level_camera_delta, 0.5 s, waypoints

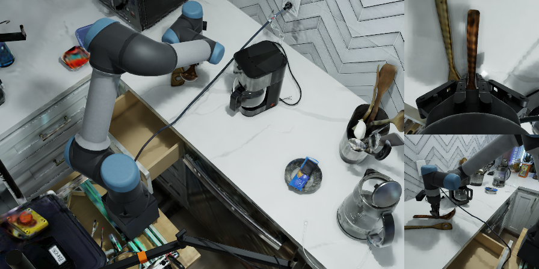R -36 1600 1321, 0 100 -1, 99 0 -14, 21. Camera 1645, 0 85 52, 100 0 0

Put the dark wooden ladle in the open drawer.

R443481465500557500479
